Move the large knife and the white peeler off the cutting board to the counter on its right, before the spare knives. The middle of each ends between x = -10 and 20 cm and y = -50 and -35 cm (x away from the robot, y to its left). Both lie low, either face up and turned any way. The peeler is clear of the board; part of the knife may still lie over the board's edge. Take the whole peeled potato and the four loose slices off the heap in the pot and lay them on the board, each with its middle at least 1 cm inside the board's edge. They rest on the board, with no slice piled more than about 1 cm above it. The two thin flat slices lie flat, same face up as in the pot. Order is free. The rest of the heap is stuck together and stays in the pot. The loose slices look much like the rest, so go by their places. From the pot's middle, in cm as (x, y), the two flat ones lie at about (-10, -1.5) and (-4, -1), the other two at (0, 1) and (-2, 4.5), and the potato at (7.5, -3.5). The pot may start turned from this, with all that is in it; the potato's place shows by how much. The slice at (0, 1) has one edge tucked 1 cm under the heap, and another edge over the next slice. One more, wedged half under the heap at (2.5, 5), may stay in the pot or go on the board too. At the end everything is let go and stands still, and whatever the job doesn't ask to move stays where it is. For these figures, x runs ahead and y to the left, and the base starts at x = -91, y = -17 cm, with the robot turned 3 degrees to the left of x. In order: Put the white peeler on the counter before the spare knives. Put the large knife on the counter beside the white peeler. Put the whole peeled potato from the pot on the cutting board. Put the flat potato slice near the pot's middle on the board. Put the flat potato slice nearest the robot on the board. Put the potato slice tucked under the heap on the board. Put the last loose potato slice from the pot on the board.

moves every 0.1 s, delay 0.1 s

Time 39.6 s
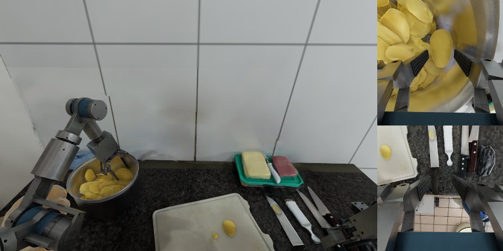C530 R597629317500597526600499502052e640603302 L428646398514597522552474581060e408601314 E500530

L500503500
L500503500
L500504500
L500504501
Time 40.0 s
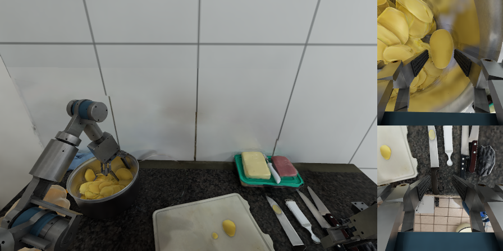C530 R597629317500597526600499502052e640603302 L428647398514597522552474581060e406601314 E500530

L500504501
L500504500
L500504500e492500500
L500503500e491500500
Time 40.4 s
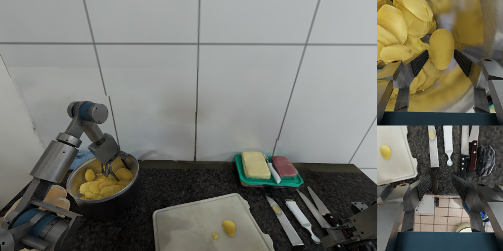C530 R597629317500597526600499502052e640603302 L428649398514597521552474581060e405602314 E500530

L500503500
L500503500
L500503500
L500503500
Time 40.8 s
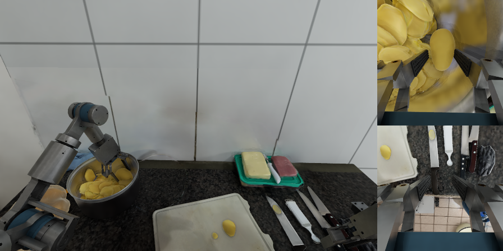C530 R597629317500597526600499502052e640603302 L428649398514597521552474581060e403602314 E500530

L500503500
L500500500
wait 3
L501501501
L501500501
L501499501499500500492
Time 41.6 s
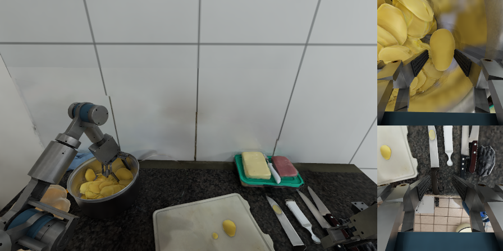C530 R597629317500597526600499502052e640603302 L428649398514597522552474581060e403601314 E500530

L501500502499500500492
L500500501500500500479
L500501500500500500483
L500501499500500500484
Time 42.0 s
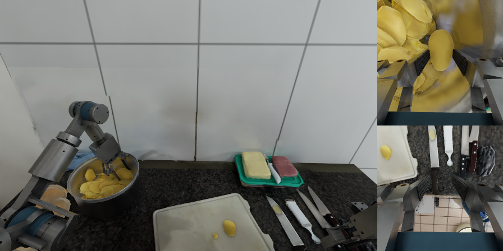C530 R597629317500597526600499502052e640603302 L428649399514597521552474581053e404600315 E500530

L500501500500500500484
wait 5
L500499500
L499498501500498500490
L499496501
L499495501500498500490
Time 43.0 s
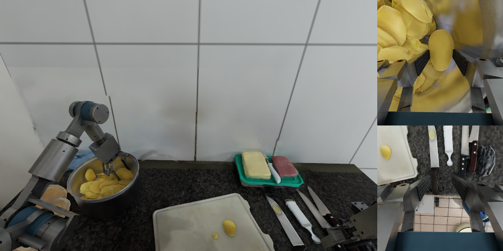C530 R597629317500597526600499502052e640603302 L428649399514597521551475582053e404600315 E500530

L499495501
L499494501500498500490
L499494500
L500493500
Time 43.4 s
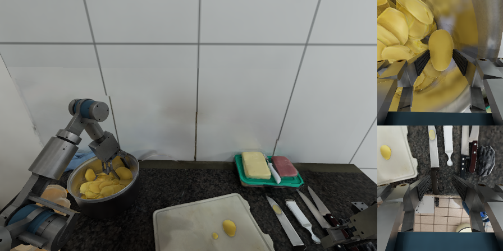C530 R597629317500597526600499502052e640603302 L427647399513597521549475583053e404599315 E500530

L500492499e494496502
L500491499e493495502
L499489498500502500490
L500487497
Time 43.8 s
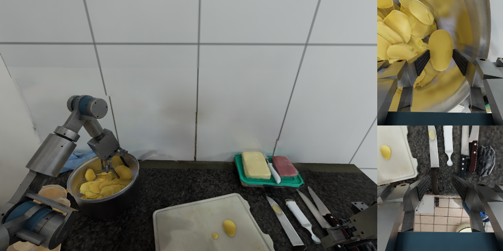C530 R597629317500597526600499502052e640603302 L428644399513597521549475584053e403597316 E500530

L499484496
L499482496501502500490
L499476495
L498472494500502500490
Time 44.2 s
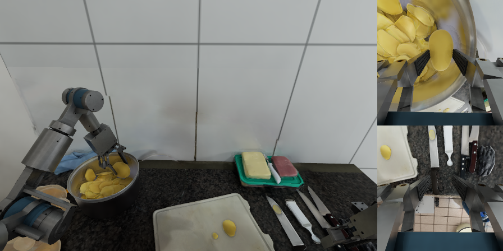C530 R597629317500597526600499502052e640603302 L427636397514597521551475582053e402594317 E500530

L506465494
L513459494
L524463490
L532469486
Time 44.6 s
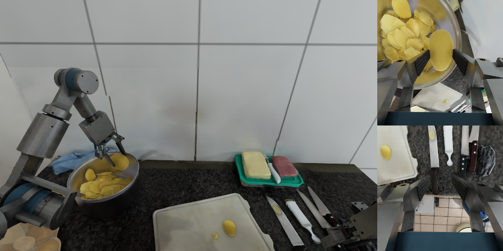C530 R597629317500597526600499502052e640603302 L430621394514597521552475582053e405586320 E500530

L536473483
L537473483
L537474483e516484503
L537474483e514482503
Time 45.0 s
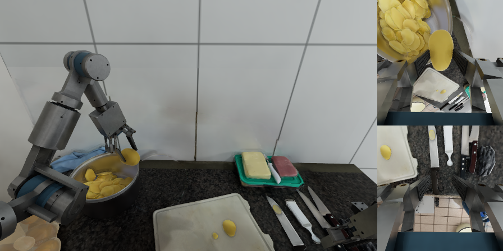C530 R597629317500597526600499502052e640603302 L445610387514597520552476582053e414580322 E500530

L521485490
L506496497
hold
hold
